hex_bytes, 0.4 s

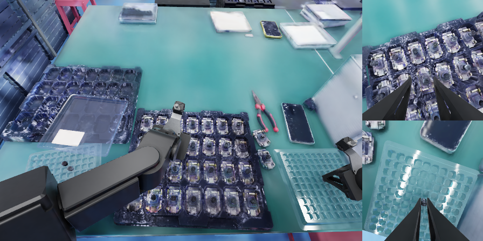R 441 491 137, -12 94 32, 94 0 35, 12. L -6 468 244, 17 83 54, 94 1 -33, 46. Camera 518, 2 83 56, 100 -3 0

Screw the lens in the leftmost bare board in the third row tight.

800800800800800800F1D83E814803A1180A4EF873
